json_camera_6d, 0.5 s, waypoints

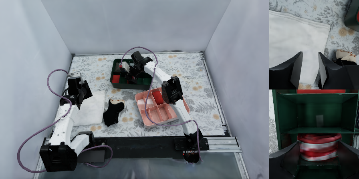R -29 -77 1100, -61 36 71, 7 -87 49, 69. L -297 21 922, -11 -25 96, 94 -33 2, 33. Camera 967, -3 -51 -86
{"right": {"position": [-0.029, -0.077, 1.100], "rotation": [-0.793, -0.345, -0.502, 0.066, -0.868, 0.493], "gripper": 0.069}, "left": {"position": [-0.297, 0.021, 0.922], "rotation": [-0.313, -0.909, -0.276, 0.943, -0.332, 0.024], "gripper": 0.033}}

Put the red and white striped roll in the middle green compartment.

{"right": {"position": [-0.029, -0.076, 1.101], "rotation": [-0.794, -0.347, -0.499, 0.067, -0.866, 0.496], "gripper": 0.058}, "left": {"position": [-0.297, 0.021, 0.922], "rotation": [-0.313, -0.909, -0.277, 0.943, -0.332, 0.026], "gripper": 0.032}}
